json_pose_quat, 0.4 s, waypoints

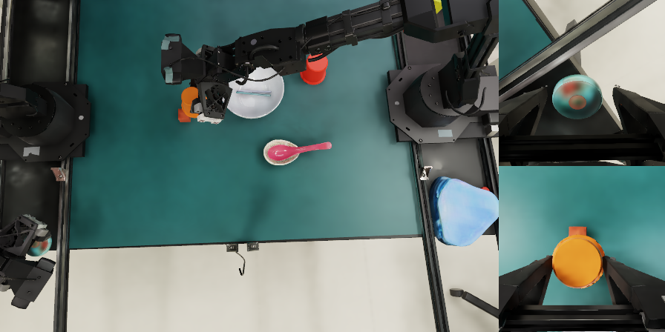R 5 98 109, 1 57 -82, 100 -1 1, 48. L -308 462 39, -3 1 -100, -85 53 3, 66. Camera -276 -12 764, 19 -1 -98, -5 -100 0
{"right": {"position": [0.005, 0.098, 0.109], "rotation": [0.207, -0.676, -0.674, -0.215], "gripper": 0.048}, "left": {"position": [-0.308, 0.462, 0.039], "rotation": [0.011, 0.486, -0.874, -0.010], "gripper": 0.066}}

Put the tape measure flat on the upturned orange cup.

{"right": {"position": [0.002, 0.132, 0.065], "rotation": [0.205, -0.675, -0.674, -0.218], "gripper": 0.031}, "left": {"position": [-0.295, 0.475, 0.014], "rotation": [0.005, 0.485, -0.875, -0.008], "gripper": 0.067}}
